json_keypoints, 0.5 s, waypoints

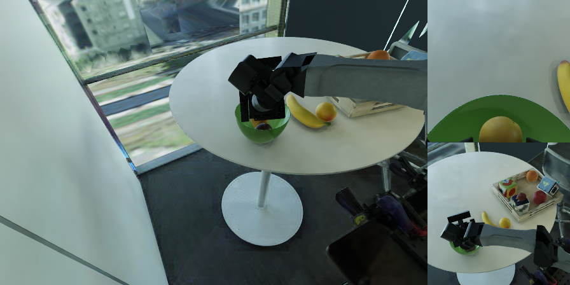R 547 240 42, 68 -35 -65, -44 -90 3, 66. Camera 146 542 457, 66 -24 -72, -43 -90 -9
{"arm": {"points": [465.7, 282.2, 120.1, 565.6, 278.7, 41.0, 528.2, 201.7, 43.7]}}

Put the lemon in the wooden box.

{"arm": {"points": [464.4, 282.1, 121.2, 563.1, 276.1, 42.8, 529.5, 205.7, 44.7]}}
